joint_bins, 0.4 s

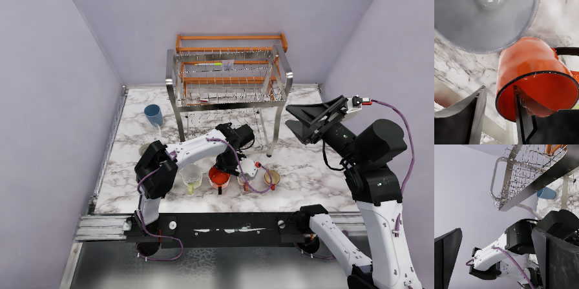R joints 7 41 63 -21 -27 70, 217 -168 429, 82 57 0, 19 -28 -94, 87. L joints -54 113 91 -65 11 61, 218 5 75, -11 -15 -98, -89 45 3, 36. Camera -113 42 855, 49 -1 -87, -1 -100 0

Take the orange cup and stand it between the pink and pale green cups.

128 128 128 128 128 128 255 127 121 164 92 127 128 103
